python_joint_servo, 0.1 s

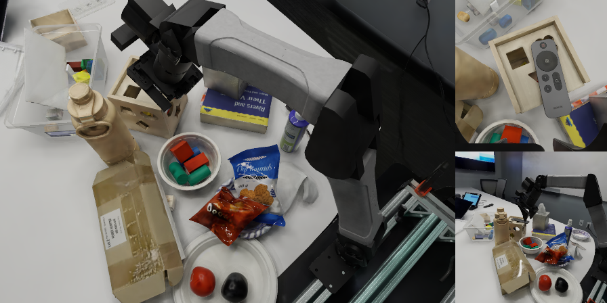R joints 14 120 116 -57 2 2, 467 109 186, 48 9 -87, 18 -98 1, 60. Camera 102 268 701, 34 -29 -89, -64 -77 0
arm.servo_j([0.238, 2.086, 2.032, -1.002, 0.034, 0.042])
arm.gripper.move(0.060)

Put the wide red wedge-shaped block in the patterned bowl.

arm.servo_j([0.307, 1.950, 1.827, -0.904, 0.151, 0.196])
